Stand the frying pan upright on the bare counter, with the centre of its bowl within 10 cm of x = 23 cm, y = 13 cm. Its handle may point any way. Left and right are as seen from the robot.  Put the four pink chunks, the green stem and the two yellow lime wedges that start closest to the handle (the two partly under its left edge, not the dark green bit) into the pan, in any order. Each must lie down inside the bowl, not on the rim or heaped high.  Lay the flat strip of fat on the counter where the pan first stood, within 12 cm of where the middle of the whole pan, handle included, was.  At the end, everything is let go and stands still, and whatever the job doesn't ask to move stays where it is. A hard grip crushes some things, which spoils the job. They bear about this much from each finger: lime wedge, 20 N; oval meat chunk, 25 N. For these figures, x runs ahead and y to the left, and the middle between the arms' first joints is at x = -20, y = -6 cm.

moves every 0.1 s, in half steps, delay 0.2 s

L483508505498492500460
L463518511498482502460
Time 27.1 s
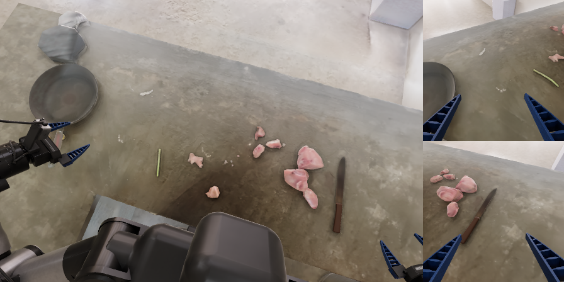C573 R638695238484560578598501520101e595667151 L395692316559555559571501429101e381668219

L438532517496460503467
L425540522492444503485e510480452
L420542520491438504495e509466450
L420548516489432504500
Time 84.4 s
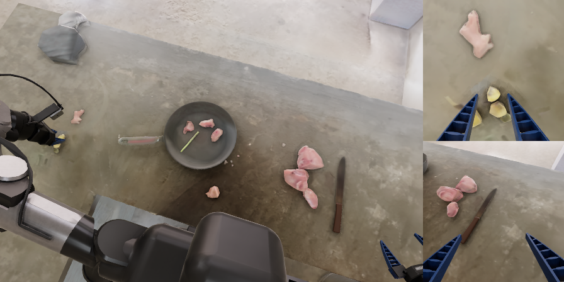C573 R638695238484560578598501520101e595667151 L357729324513598516576501435045e387639267

L500504500500500500490
L498500498500500500490
L498500498500500500490
L500500500500500500490
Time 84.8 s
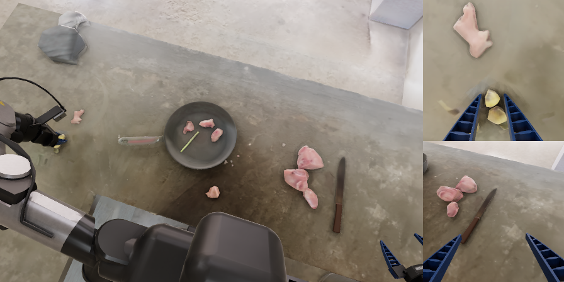C573 R638695238484560578598501520101e595667151 L357732324513598516576500435033e388641268

L500502500500500500490
L500502500500500500490
L500500500500500500490
L500500500500500500492
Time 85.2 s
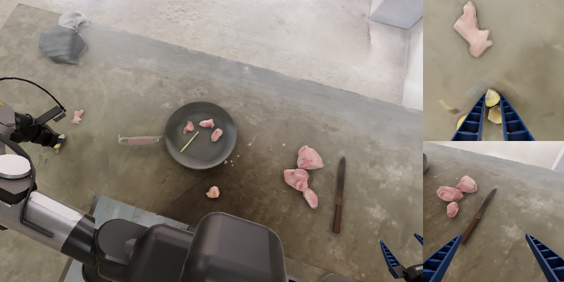C573 R638695238484560578598501520101e595667151 L357732324513598516576500435019e388641268

L500500500500500500495
hold
hold
L500482500
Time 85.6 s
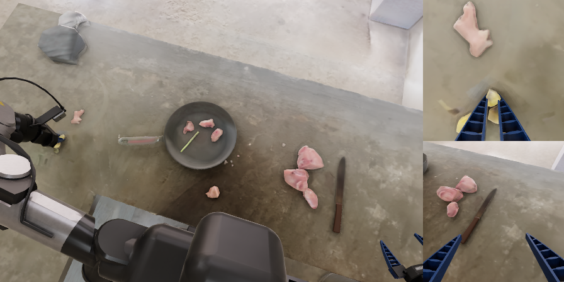C573 R638695238484560578598501520101e595667151 L357732324513598516576500435014e387640267

L500464500500500500505
L515432503
L533408504502502500500
L575412509504510499500
L608428511504514497500
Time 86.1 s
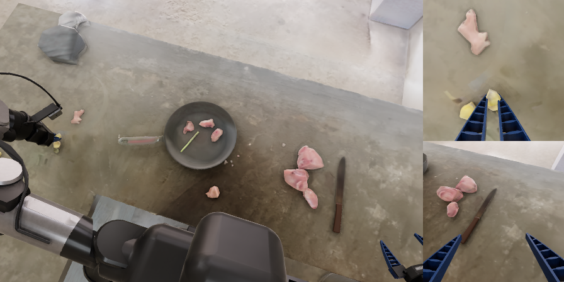C573 R638695238484560578598501520101e595667151 L357725323513598514576500436014e387637265

L630452509504518497500
L631472505504518499500
L637488504502520500500
L635494504502520500500e509484503
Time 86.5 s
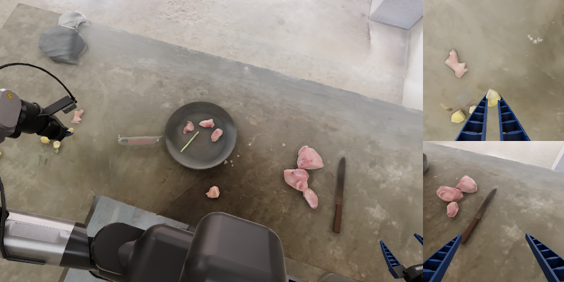C573 R638695238484560578598501520101e595667151 L380710323514598514571500429014e385627254

L635494502502522500500e510488512
L630500497500522500500
L634498501500524500500
L636496500502524500500
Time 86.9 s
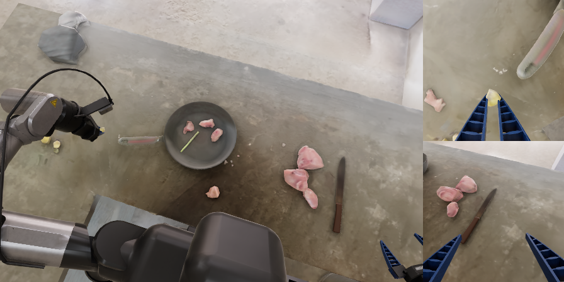C573 R638695238484560578598501520101e595667151 L408709323516598512560500420014e387625255

L638496502502522498500
L636496502502522498500
L636500502502520500500
L636506500502518500500
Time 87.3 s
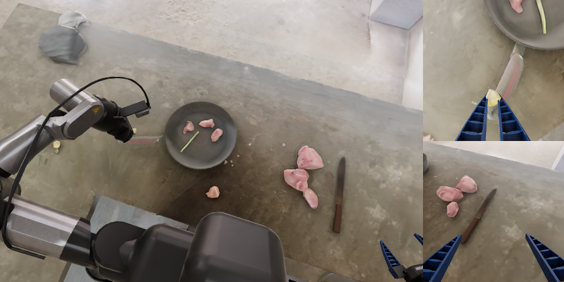C573 R638695238484560578598501520101e595667151 L436710323518598509548500412013e390630265

L630528501502518498500
L622546501502516500500e559564579
L583570497500510500500e545564557
L552584497500506498500
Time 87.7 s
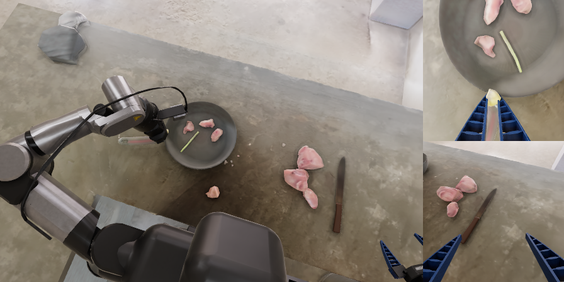C573 R638695238484560578598501520101e595667151 L463714324519598508537501407013e398638281

L518570497
L505546495
L498522500498498500517
L498510500498498500517
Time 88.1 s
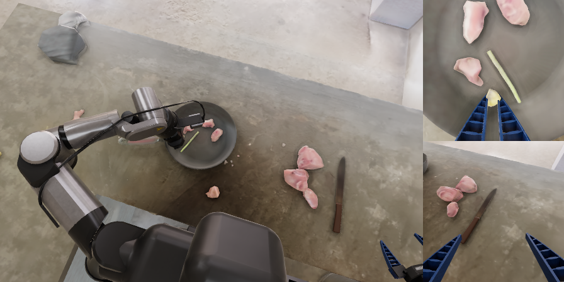C573 R638695238484560578598501520101e595667151 L472728323520598508533501406013e404648288

L500502502500500500511
hold
hold
hold
